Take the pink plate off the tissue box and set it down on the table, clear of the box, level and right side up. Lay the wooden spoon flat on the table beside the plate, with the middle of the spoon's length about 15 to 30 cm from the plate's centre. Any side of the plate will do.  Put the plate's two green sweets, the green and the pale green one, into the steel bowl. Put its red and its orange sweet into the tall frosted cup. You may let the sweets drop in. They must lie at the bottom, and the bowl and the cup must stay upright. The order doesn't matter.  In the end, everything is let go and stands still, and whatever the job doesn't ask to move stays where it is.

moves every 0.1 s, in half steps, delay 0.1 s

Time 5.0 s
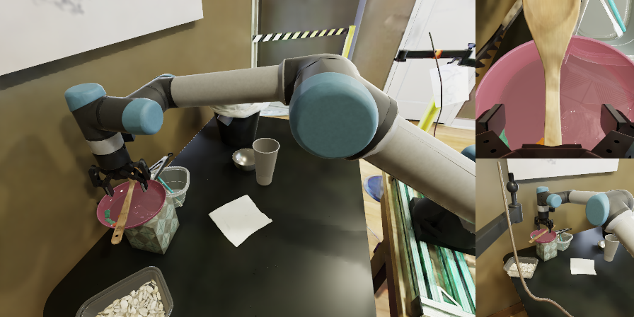C537 R415617370501600500599499517085

hold
hold
hold
hold
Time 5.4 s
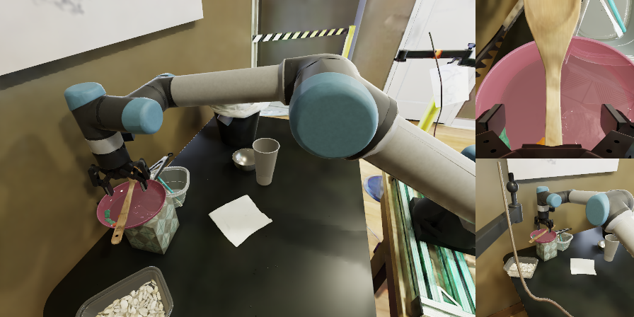C537 R415616370500600500599500517085

R500500500500500500460
R500502500500500500460
R500502500500500500460
R500502500500500500460
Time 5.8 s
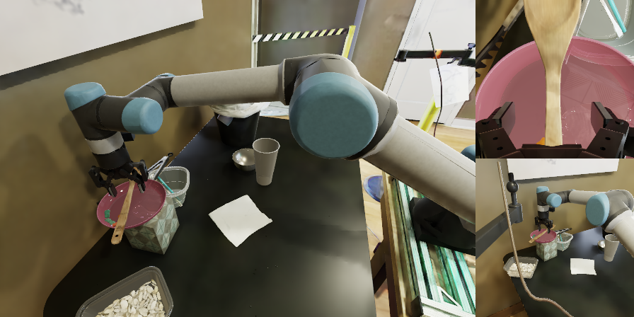C537 R415616371500600500599500517060

R502502499500500500460
R502502499500500500460
R500502500500500500472
R500498500500500500485
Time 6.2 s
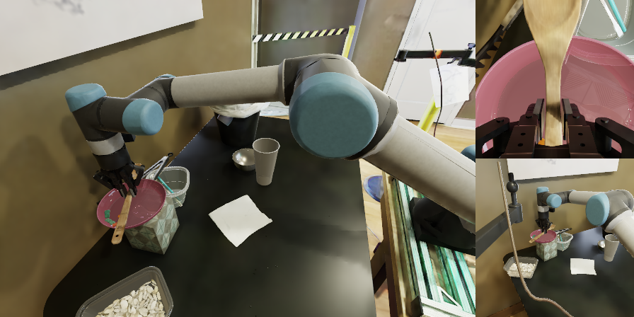C537 R415617370501600500599500517015

R500498500500500500485
R502500499500500500485
R512468498500504500490
R524438498500510500490
